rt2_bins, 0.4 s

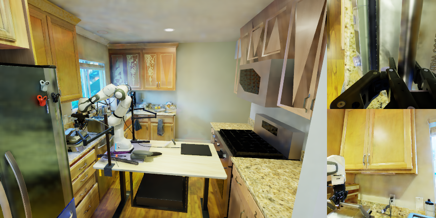R 408 58 221, 21 4 -98, 97 9 22, 21. Camera -694 1546 772, 12 -97 -20, -99 -12 0

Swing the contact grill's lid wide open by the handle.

0 150 131 148 130 111 129 254
